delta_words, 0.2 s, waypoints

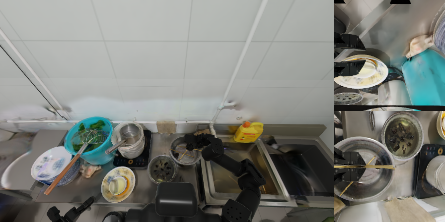R 162 961 519, -32 93 20, 4 -20 98, 5. L -481 1038 188, 25 70 67, 56 -67 48, 25. Camera 1163, 0 73 68, 100 0 0

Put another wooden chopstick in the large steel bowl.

R left 59 down 50 away 55 tipaway 0 close 5 L right 0 tipaway 0 close 1
